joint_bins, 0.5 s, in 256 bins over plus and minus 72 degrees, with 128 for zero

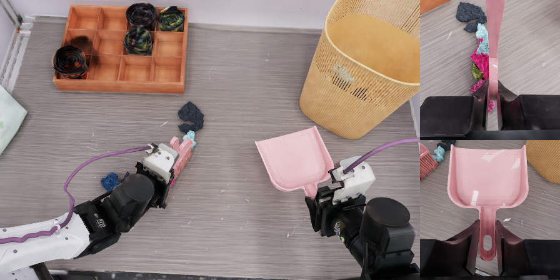R joints 10 25 33 -40 -9 -3, 197 -243 173, 80 30 -52, 34 -94 -4, 25. L joints -51 82 25 27 -20 -11, 263 62 66, 78 -42 -47, -47 -88 0, 10. Camera 4 -33 863, 40 1 -92, 5 -100 2

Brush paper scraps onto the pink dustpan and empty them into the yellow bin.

126 129 113 133 128 126 0 149 121 125 124 138 132 0
